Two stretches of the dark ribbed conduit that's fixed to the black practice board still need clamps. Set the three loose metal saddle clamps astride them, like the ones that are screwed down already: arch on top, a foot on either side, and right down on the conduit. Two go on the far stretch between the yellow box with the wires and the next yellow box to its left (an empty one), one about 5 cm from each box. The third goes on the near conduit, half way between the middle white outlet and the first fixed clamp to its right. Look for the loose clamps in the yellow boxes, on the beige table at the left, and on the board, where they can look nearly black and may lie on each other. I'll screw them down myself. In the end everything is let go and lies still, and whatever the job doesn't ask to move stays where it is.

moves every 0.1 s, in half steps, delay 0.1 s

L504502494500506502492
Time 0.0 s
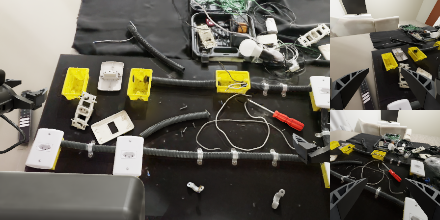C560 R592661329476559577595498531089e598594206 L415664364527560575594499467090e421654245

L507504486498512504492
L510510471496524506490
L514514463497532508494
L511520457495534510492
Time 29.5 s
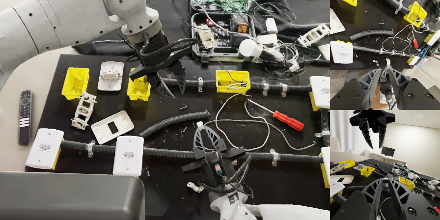C560 R526665334476508597594477525013e601607259 L512649346541586468590468530029e425586317

R481494511514492497490 L511526489e510484501
R485496509512494497490 L506518494
R489496509510496497504 L508514494
R492498506506498498500 L508510494
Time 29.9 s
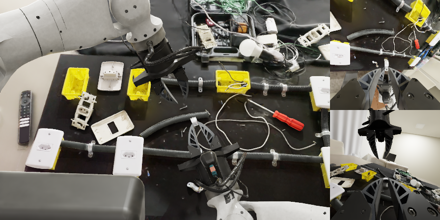C560 R523664336471500596592472528013e599610262 L514653345541586468590468530029e426585317

R492496504506498498500 L506512494
R492496504508496497500 L506512494
R492496506508496497500 L506512494e508490501
R492496506506496498500 L506512494e508488501
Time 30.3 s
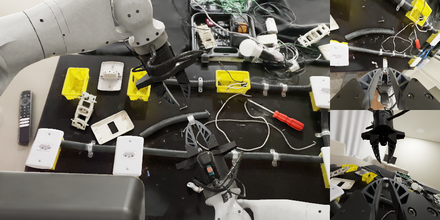C560 R521664337469496595591470528013e598611263 L515655344541585468590468530029e427586317

R494496504504498500490 L502506496
R496496502502500500504 L502502498
R498498502
hold
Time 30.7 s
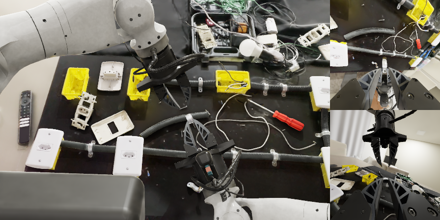C560 R520663337468494594590468529013e597612264 L516657343541586468590469530029e428584317

R500498500500500500490
hold
R502498500500500500504
hold
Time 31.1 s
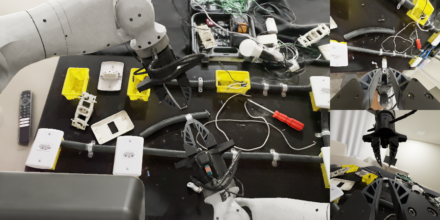C560 R520663337468494594590468529013e597612264 L516657343541586468590469530029e428584317

hold
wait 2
L506514494
L511526489498500498500
R500500500500500500490 L513534485496502498500
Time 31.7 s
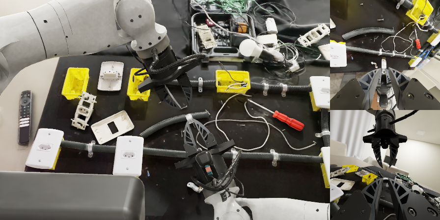C560 R520663337468494594590468529013e597612263 L517658343541585468590468530029e428585317

L511532487496500498500
R500500500500500500504 L509524489
L506518494
L504512496
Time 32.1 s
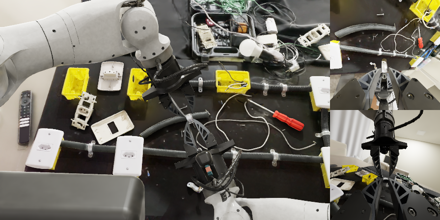C560 R520663337468494594590468529013e597612263 L519663341542584466589467531029e429588317

L502508498
L500506498
hold
L498502500500500500479
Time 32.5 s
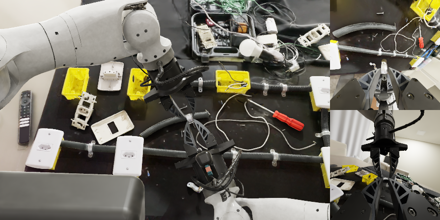C560 R520663337468494594590468529013e597612263 L519664340542584466589467531029e430589317

L498502500500500500479
L500502498500500500488
L500502500500500500495
R500500500500500500490 L500502500500500500495
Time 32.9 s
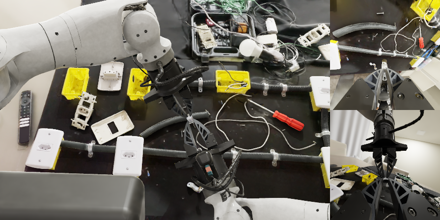C560 R520663337468494594590468529013e597612263 L519664340542584466589467531013e430589317

R500500500502500500504 L500500500500500500495
R500498502502500500518
R498498502500500500518
R500500500500500500513
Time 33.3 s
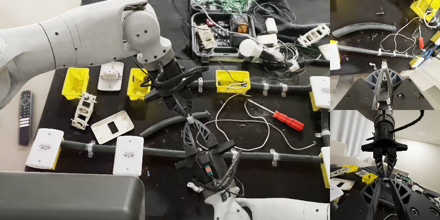C560 R520663337468494594590468529022e597612264 L520664340543584466589467531013e430589317

hold
hold
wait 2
R507502482 L497500508
R514502463 L493500516502500500490
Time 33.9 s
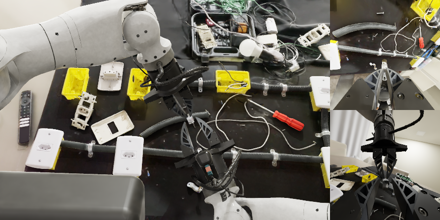C560 R520663337468493594590468529029e598611263 L519664340542584466589467531013e430589317

R519510445490496497500 L490506535510502503490
R520514439484494493500e529464448 L487510547518504507504
R519514451475490488500 L487514555527506510500
R516516465467488486500 L488516557533508514490
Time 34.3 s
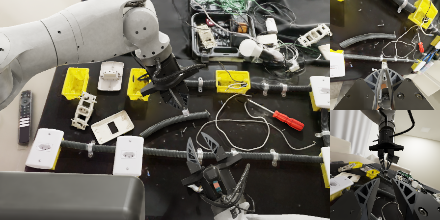C560 R523666326463503593588467535029e601606256 L516666348538588473591468526013e432587317

R516510473467490486500 L488516557535508514490e524460500
R516510471469488484500 L489516555535508512504e524454500
R514510473469488484500 L484518557535510516500
R516508475469490484500 L485516555533510516490
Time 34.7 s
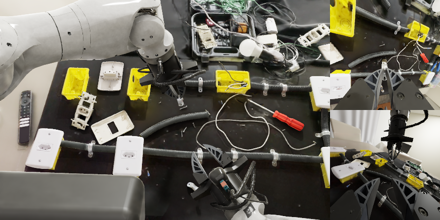C560 R525670319457530585579468552029e606594245 L513670360529596494595472513013e436581318

R512506475469488486500 L487518555533508514490
R514508475469488486500 L487518555535508514504e532464494
R515508477469488484500 L487518553535510514500e548452491
R513506477469488484500 L485514555535510516490
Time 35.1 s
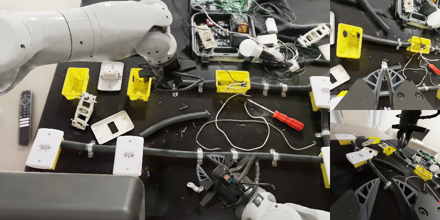C560 R528674313454555570571474566029e607585235 L511675371520597516598480502013e441577317

R511506477469488484500 L484516557535508516490
R510508475469486486500 L485518555535510516504
R509506477469486486500 L485518553533510516500
R513508477471488484500 L487520553533510516490
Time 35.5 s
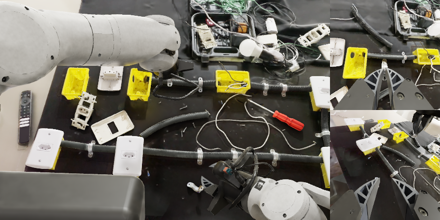C560 R531677306456575549561485578029e606582231 L507678383511591539599491493013e451572314

R503500490485492491500 L494512530519506509490
R500500494488494495500 L499522516508504505504
R501504488484492493500 L499528520508502503500e535522488
R503504492486492493500 L499534516508504503490e539524487
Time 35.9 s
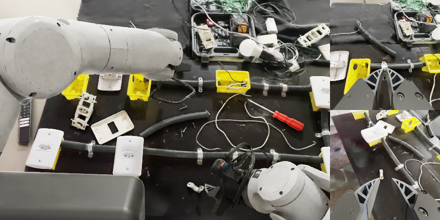C560 R532679302460585535555492583029e606583233 L505682390507586550599498490013e458574312

R504504494490496495500 L501526512506504504490
R502502496494498496500 L501516510504502502504
R500500496494498498500 L502514506
R500500498494498498500 L504514504500500500490e523512489
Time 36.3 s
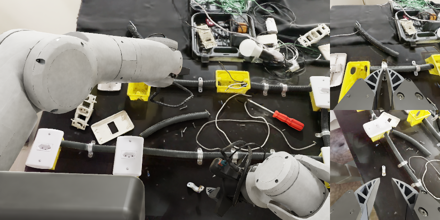C560 R533680301462588527552496585029e607584235 L505687393506584554599500488013e463578311

R500500500 L504516502e527510488
R500500500498498498500 L506512504502502500504
R502500498496498498500 L504512502
R500500498496498498500 L502512502500500500490
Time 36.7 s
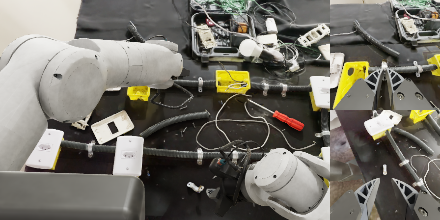C560 R533680300463590524551499586029e607585236 L505689393506584554599500488013e466581309

R500500500 L502510502
L502506500500502500504
hold
L502500500500500500490e510500495
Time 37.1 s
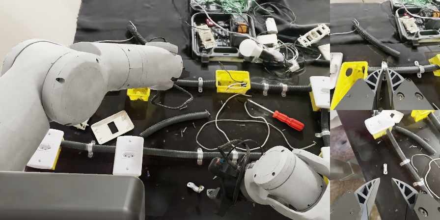C560 R533680300463590522551499586029e607585237 L505691394507584554599500488013e466582309

Le510500495
L504498500500502500504
hold
L500500500500500500490
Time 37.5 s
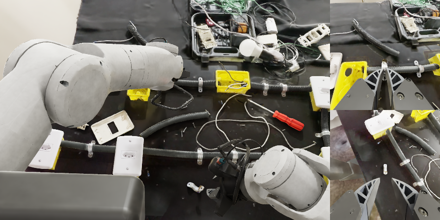C560 R533680300463590522551499586029e607585237 L505691394507584554599500487013e467582309

hold
L500502500500500500504
hold
L500500500500500500490
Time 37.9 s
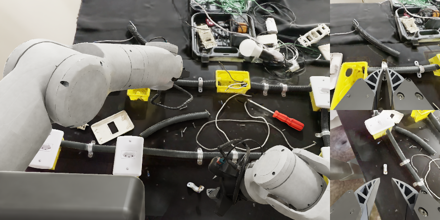C560 R533680300463590522551499586029e607585237 L505691394507584554599500487013e467582309

L502500500
L502500500500500500504
hold
L498500500500500500490
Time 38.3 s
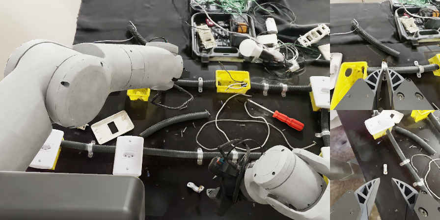C560 R533680300463590522551499586029e607585237 L505691394507584554599500487013e467582309

hold
R490526505 L500500500500500500504
R481552511
R473564510 L498514500498498500490
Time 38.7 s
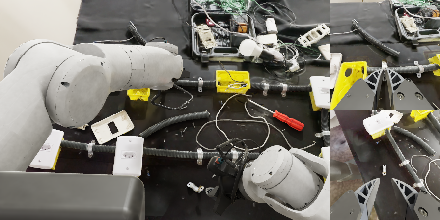C560 R532683301464590523551498586029e607587240 L505691394507584554599500487013e467583309

R473562510498500502500 L498526498
R478548505 L496532496496500500504
R486536501 L496528498
R490522501 L496520502500500500490
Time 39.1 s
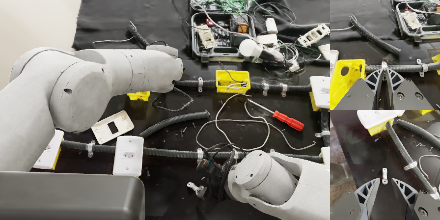C560 R528693304463590523551499586029e606594250 L505695393506585552599500488013e467587309

R492518501 L498520500
R496512500 L500512500500500500504
R498508498 L500508500
R500504498 L498504500500500500490
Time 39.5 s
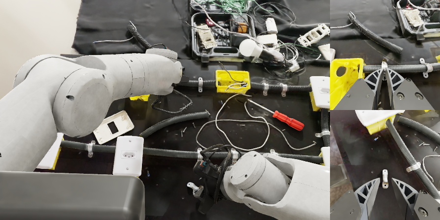C560 R527696304463590523551499586029e605596252 L505698394507585552599500488013e467590309

L498504500e510502493
R500502498498500500478 L498504500500500500514e510502493
R498502498498500500478 L498504500500500502514
R500502498500500500487 L496504498500500500511
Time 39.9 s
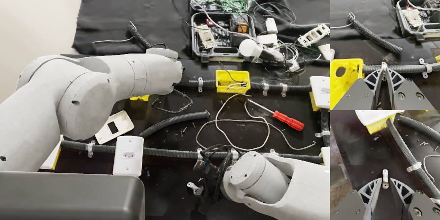C560 R527697304463590522551500586017e605596252 L506698394507585552599500488019e468590308

L494506496
L494506498
L494506498
R500500500500500500504 L494506498
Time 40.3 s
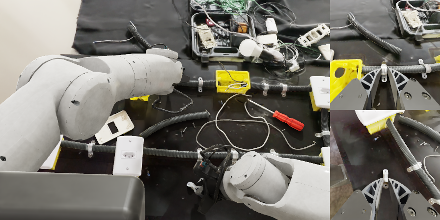C560 R526697304462590522551500586012e605596252 L506698394507585553599499487025e468590308

R502490498 L493490488
R504480498 L491474479
R508448497 L494438464
R512422497 L497412456
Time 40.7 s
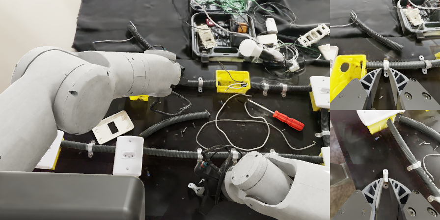C560 R527694303463590521551501586012e605594250 L504695390506585552599500488026e468583308

R506422506499508508500 L495416452501498488500
R499434512495512516500 L489434455503496478500e454404503
R489456523493516522500 L475458453502492472500e431428514
R480474529490522529500 L477472451500490464500
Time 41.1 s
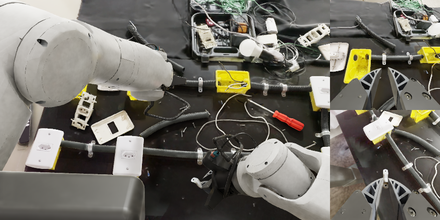C560 R528681303457588520556508583012e607589243 L503682380515583553599489489026e464563307

R478484533488522531500 L475480449500490464500
R478484533488522529500 L473482452500490464500
R478484533488522529500 L473482450500490464500
R478484533490522531500 L471484450500490462500
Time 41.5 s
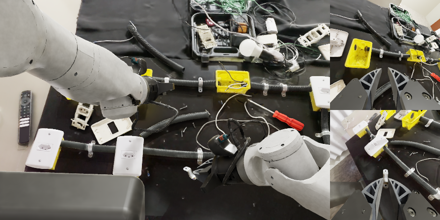C560 R523677308442579521564529571012e607589244 L500678370534576555593463494026e450556310

R478486533488522531500 L473486450498490462500
R478488529486522531500 L469488450498490464500e441506510
R478486529488522531500 L471488450498490464500e444512508
R478486529488522529500 L469490448498490466500
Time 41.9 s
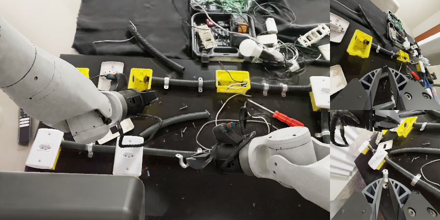C560 R518674315429566525566550557012e606590247 L496673360551564558579439498026e435556312

R478488529486522529500 L469490448498488464500
R476486528486522531500 L469492448498488464500
R478488527488522531500 L469494448498490464500
R478488527488522531500 L469494448498490464500e440554502
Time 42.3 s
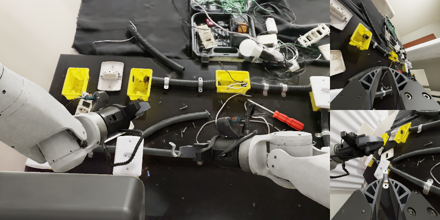C560 R513670320420552531560569541012e606593250 L492669350562548562560420502026e421563314

R478488527486522531500 L467494448498488464500e448558499
R476486530486522531500 L469494448498490466500
R476486530488522529500 L469496448498490466500
R476486528488520531500 L469494448498490464500
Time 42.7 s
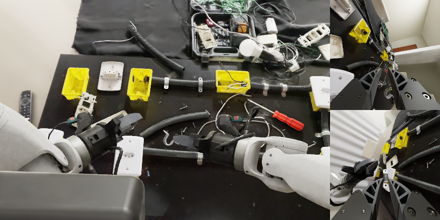C560 R508667326416537540548584524012e605596253 L487665339569530566536407504026e409575313

R476488526486520531500 L469496446498488464500
R478490527486522529500 L471496448498490464500e456576477
R476486528488522531500 L475498453498490466500e462572474
R476486528488522531500 L480498461498490468500
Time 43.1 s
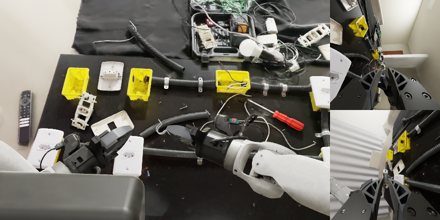C560 R504664332417522551531595509012e603601257 L483661329571510570509401505026e399589309

R480488525488518527500 L501502488497494480500
R483490521491514521500 L517508513497498492500
R487490519495512516500 L523502523500498496500e498516496
R489492513495510512500 L519504519e494516492
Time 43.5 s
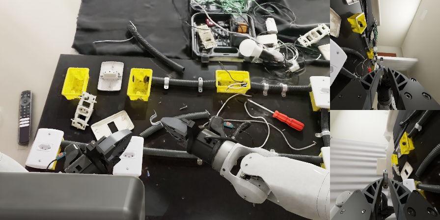C560 R500662336420512559514599499012e601605260 L484660328569501572496400505026e397597307

R493494510497506508500 L509504515
R494494506498504506500 L507504514
R496494506 L507506512
R498496506500504504500 L509506511
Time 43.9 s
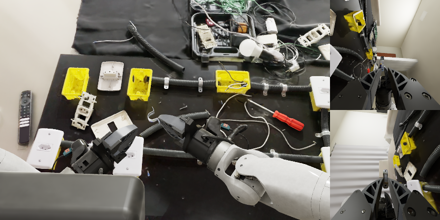C560 R499662337422510562509600495012e600607261 L487660331569501573495400505026e397599306

R499496508 L509504509
R496496506498502504500e497498510 L507504510
R499496508498504504500 L507506510
R498498504 L504504508
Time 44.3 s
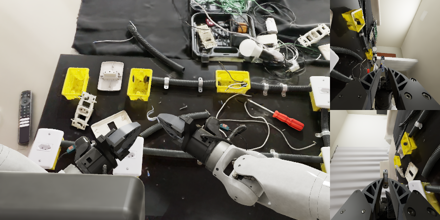C560 R498661338423508564506600494012e600607261 L488660332569501573495400505026e398599307

L500504502
L498506500
L498506502
L498504502
L498504500
hold
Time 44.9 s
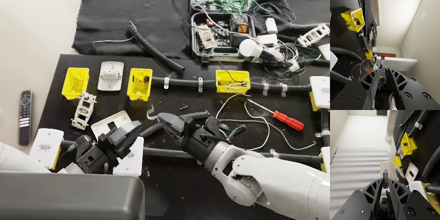C560 R498661339424508564506600494012e599607262 L489661333569501573495400505026e398599307

hold
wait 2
L509504511
L519506523
L524504527
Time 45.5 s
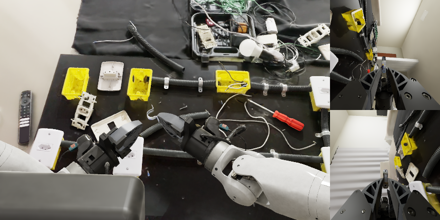C560 R498661339424508564505600494012e599607262 L490661335569501573496400506026e399599307

L521504523500502498500
L517502517
L513500513
L508500507
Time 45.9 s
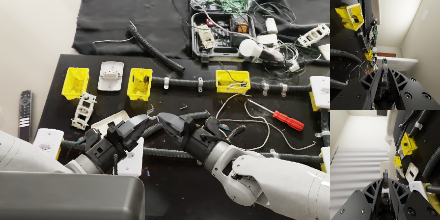C560 R498661339424508564505600494012e599607262 L493662339569501572495400506026e402599309

L504500506
L502500504
hold
L500500502500500500482
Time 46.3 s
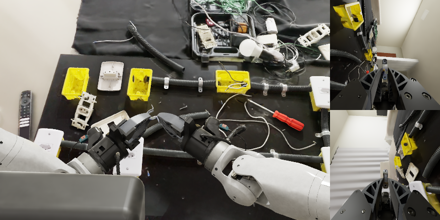C560 R498661339424508564505600494012e599607262 L494662339569501572495400506026e403599309

L500500502500500500482
L500500502500500500490
hold
hold
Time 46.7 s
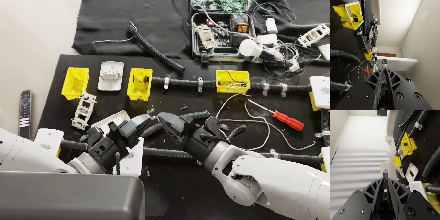C560 R498661339424508564505600494012e599607262 L494662340569501572495400506012e403599309

hold
R500498500500500500518 L500500500500500500505
R500498500500500500518
R500500500500500500513
hold
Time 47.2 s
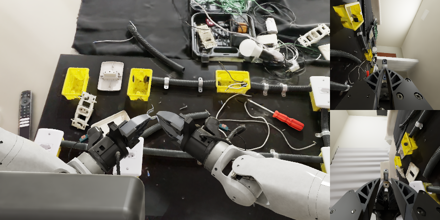C560 R498661339424508564505600494028e600607262 L494662340569501572495400506012e403599309

hold
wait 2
R515500489 L494500504
R529498478 L489502509500500504500
R548498469 L489506509499502512500
